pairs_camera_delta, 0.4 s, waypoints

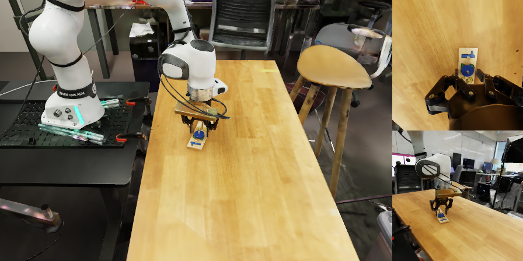R 14 8 1059, -1 75 66, -96 -20 21, 60. Camera 731, 1 -75 -66

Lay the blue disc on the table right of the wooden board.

position x=-2 y=+1 z=+1 rotation rx=+0.0 ry=+0.6 rz=+0.2 grip=-40
